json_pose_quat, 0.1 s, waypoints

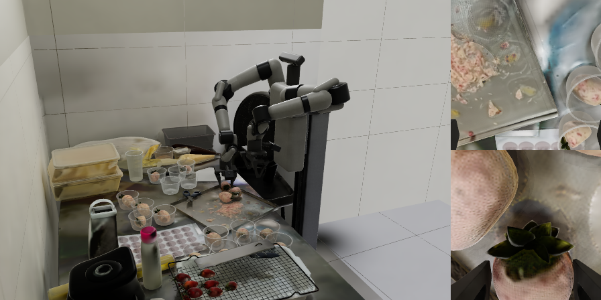R 315 -7 40, -1 0 -100, 98 -18 -1, 52. L 310 289 233, 1 0 -100, 0 100 0, 89. Camera 941 1622 858, -34 -88 -34, -93 36 0
{"right": {"position": [0.315, -0.007, 0.040], "rotation": [0.005, -0.769, -0.639, 0.003], "gripper": 0.052}, "left": {"position": [0.310, 0.289, 0.233], "rotation": [0.004, 0.002, 1.000, 0.001], "gripper": 0.089}}

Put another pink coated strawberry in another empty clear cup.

{"right": {"position": [0.316, -0.008, 0.037], "rotation": [-0.002, -0.766, -0.643, 0.001], "gripper": 0.045}, "left": {"position": [0.309, 0.289, 0.233], "rotation": [0.005, 0.003, 1.000, 0.002]}}
